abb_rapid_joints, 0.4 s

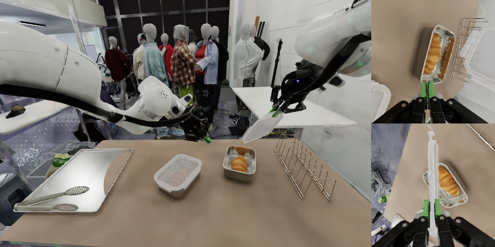R joints 8 -18 -7 -130 21 132 48, 543 -348 267, 35 32 -88, -75 -46 -47, 6. L joints -17 22 -22 -102 -42 141 -6, 543 -94 151, 0 -67 -74, 0 -74 67, 0. Camera -42 -42 504, 91 6 -42, 4 -100 -5
T_ROB_R: MoveAbsJ [7.7,-18.5,-7.0,-129.8,21.0,131.8,48.5], vmax, fine, tool0;
T_ROB_R: g_MoveTo 5.8;
T_ROB_L: MoveAbsJ [-16.9,21.8,-22.0,-101.9,-42.5,140.8,-6.0], vmax, fine, tool0;
T_ROB_L: g_MoveTo 0.0;

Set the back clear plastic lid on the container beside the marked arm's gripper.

T_ROB_R: MoveAbsJ [17.7,-14.6,-12.5,-130.6,37.4,132.4,16.4], vmax, fine, tool0;
T_ROB_R: g_MoveTo 0.3;
T_ROB_L: g_MoveTo 0.4;
